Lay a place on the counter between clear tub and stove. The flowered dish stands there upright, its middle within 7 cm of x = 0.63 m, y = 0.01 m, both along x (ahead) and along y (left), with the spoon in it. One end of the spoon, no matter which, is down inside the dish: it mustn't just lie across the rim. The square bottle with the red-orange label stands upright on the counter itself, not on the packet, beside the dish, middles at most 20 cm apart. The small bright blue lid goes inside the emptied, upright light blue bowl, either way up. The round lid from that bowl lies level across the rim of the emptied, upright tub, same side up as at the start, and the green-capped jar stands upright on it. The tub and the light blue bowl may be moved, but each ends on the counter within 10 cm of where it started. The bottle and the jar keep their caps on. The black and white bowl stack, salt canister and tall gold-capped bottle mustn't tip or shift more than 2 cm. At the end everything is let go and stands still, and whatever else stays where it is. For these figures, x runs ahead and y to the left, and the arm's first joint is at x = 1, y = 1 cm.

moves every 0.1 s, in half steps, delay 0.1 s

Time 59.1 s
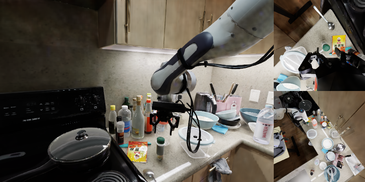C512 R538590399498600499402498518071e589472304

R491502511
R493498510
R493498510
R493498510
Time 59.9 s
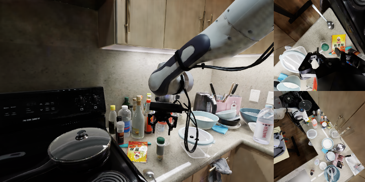C512 R536590400499600500402499519071e588473305

hold
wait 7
R500514500
R501530501
R501530501
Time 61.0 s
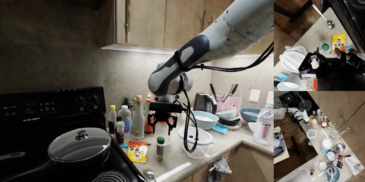C512 R537591400500600500402500519071e588474305

R500538506
R497538508
R494538511
R492532512
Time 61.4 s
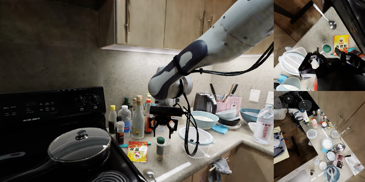C512 R538595399502600498402502519071e587476306

R491528514
R488524514
R488524514
R490524512
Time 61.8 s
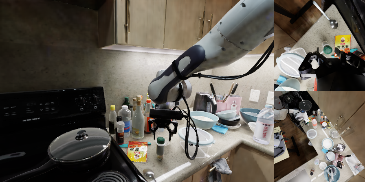C512 R538599400502600498402502519071e586478308

R490524512
R490520512
R490514512
R490510509
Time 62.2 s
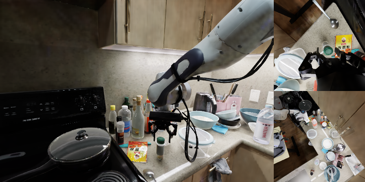C512 R538601400502600498402503519071e586479308

R490506509503498506500
R488506508503498506460
R491506505501498504460
R493504504501500504460
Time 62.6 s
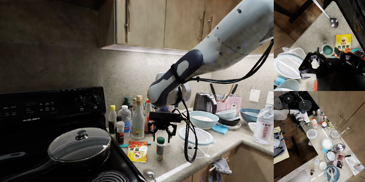C512 R537602401501600499402501519063e586479309

R496502501500500503460
R499500501499500501460
R500500500500498500460
R500500500500500500460
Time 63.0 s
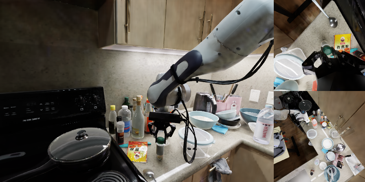C512 R537602402500600500402500519040e586480309

R501500499500500500460
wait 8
R503478497
R506456497500504500490
R509416498500506500490
R513376493499510499490
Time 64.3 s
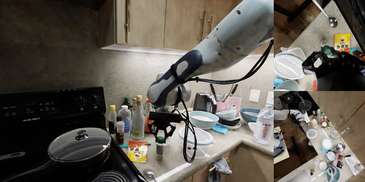C512 R537601402499600500402499519040e586479309

R520346489499512499490
R529332487497516497490
R557348494499518496490
R583368505497518494490
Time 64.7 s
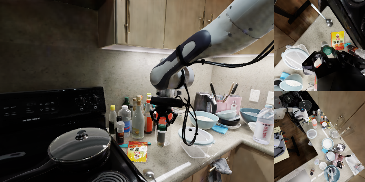C512 R538582404497600500403497523040e590472305

R603414514499516493490
R610450519499516493490
R607476518499512493490
R605488517499510493490
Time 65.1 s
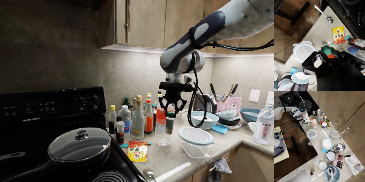C512 R550569409497600501405497531040e596467303

R603488517497508494490
R600486517497506494490
R598482518499506496490
R597482517499506496490
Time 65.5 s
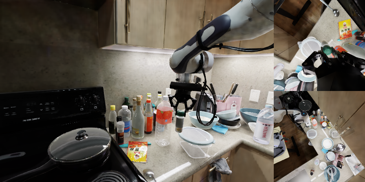C512 R565570414498600501407498536040e600466305

R594484517497506497490
R594486517497506497490
R589486516496506498490
R577488516496506498490
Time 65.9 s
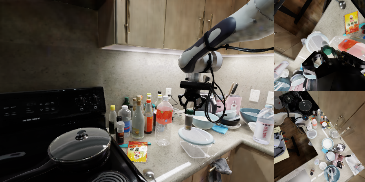C512 R579569419499600501408499539040e603466307

R556504511497506500490
R535516506
R521526502
R513526502
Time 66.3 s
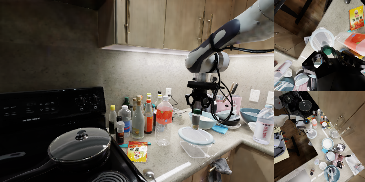C512 R589570422499600500409499541040e606466308

R508526503
R506522503
R503518503
R501514501
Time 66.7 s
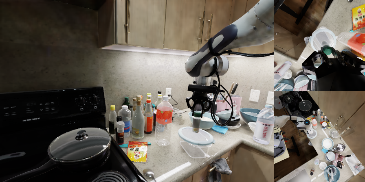C512 R590574422500600499409500541040e605468310

R500512500
R501514499
R501514499
R501510499
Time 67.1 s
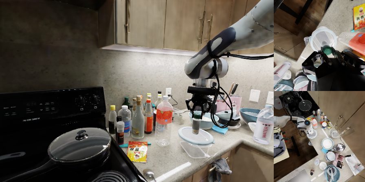C512 R590577422500600499409500542040e604469311

R500504500
hold
hold
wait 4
R500500497500500500526
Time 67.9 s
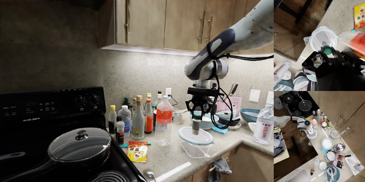C512 R590578422500600500409500542040e604469311

R500500497500500500526
R500500497500500500526
R500500497500500500520
R502498496500500500511
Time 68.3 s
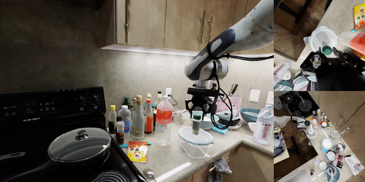C512 R590578422500600500409500542059e604469311

R500496497
R500496497
R500496497
R500496497
R500496497
R500496497
R500498497
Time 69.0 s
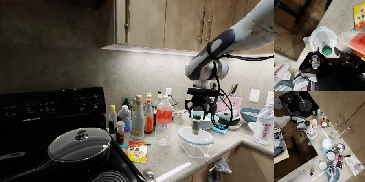C512 R590578422500600500409500542066e604469311

hold
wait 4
R503476500500508500500
R504450502503514503500
R526428519507528505500
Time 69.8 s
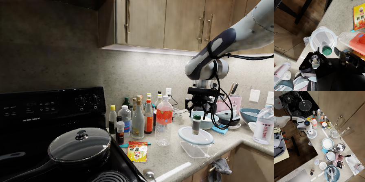C512 R590577422499600500409499542066e605468310

R548414534508540506500
R566438545507542507500
R573466552504538507500
R574492560504536507500
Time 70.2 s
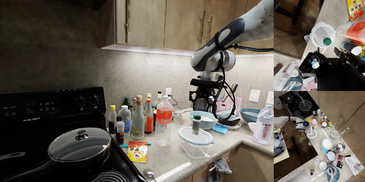C512 R597566427497600507417494555066e608465308

R550506549501526504500
R546512558501526504500
R547516568503528503500
R558516580504530504500
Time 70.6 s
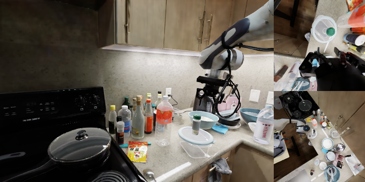C512 R607564432494599509425490566066e612466311

R548516570503524503500
R551520573504526504500
R551522576506528503500
R558524583506530503500
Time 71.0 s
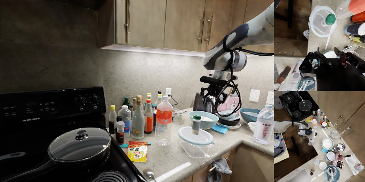C512 R616565439493599512434486574066e614470315

R544522571504524502500
R544536574506526503494
R542548575507528505494
R548556581507532505495
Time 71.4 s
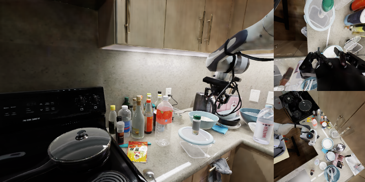C512 R624567447492598516444482581062e616475320

R537550569506526503500
R533560568506526503492
R527570568507526505492
R527580570507528505493
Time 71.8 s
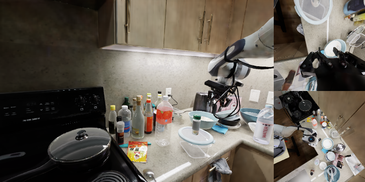C512 R632574453492598520455479587055e618482326

R519570559506522503500
R517570557506522503492
R512566554507522505492
R509562554507520505492
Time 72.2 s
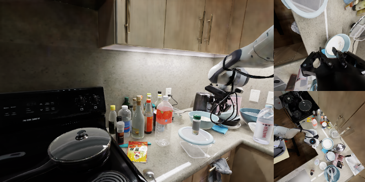C512 R637583459493597523466476591048e619489330

R508558550505518506500
R505552544504516504500
R500540538503510503500
R497534535503508503500
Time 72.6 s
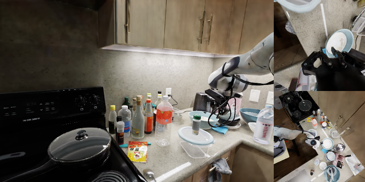C512 R640589462494597525474474593043e621495333

R493530534503508503500
R493530531504508504500
R493532531506508503500
R495534530503508503500
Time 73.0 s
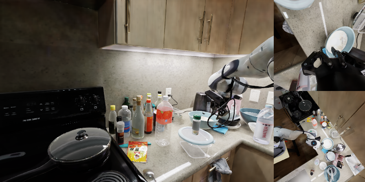C512 R641592464494596527477473593043e622498334

R493534528503508503500
R492532527503506503500
R490526525
R489522521
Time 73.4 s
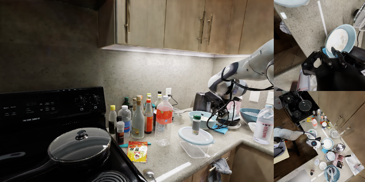C512 R642594466495596527480472594043e622500335

R488518519
R487516518
R485516519
R487516518
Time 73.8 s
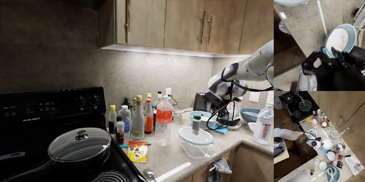C512 R642595466495596528480472594043e622501336

R488516516
R492510512
R495502510
R498496504
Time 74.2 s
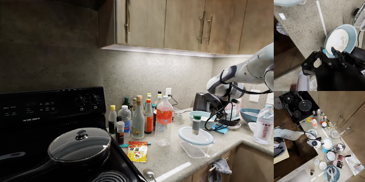C512 R641597468494596528481471594043e622504336

R500492500
R500494497
R500496494
R499500493
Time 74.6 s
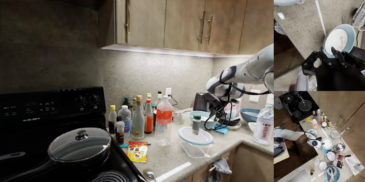C512 R641597469494595529481470594043e623505337

R499500493
R499498493
R500498494
R499498496
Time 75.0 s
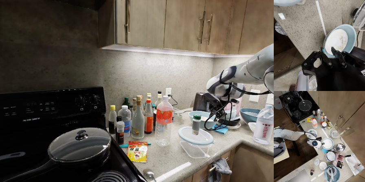C512 R641597469494596529481471594043e623505337

R500498497
R500498497
R500498497
R500498497
R500512500
R500528503496500498500
R501526504
R501536510
R505540517
R506540519
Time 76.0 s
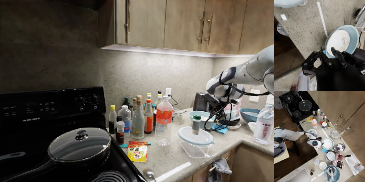C512 R640599467493596526481473594043e623506337

R506536519
R505532520500500497500
R502530520
R502528520
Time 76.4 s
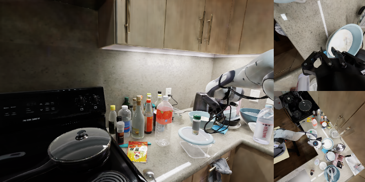C512 R640603468494596526481474595043e623510338

R503530519500500497500
R503528519
R505524517
R506518516
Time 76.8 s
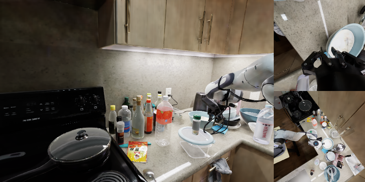C512 R640606469494597525481474595043e624513339

R505514514
R505512512
R504510510
R504510510
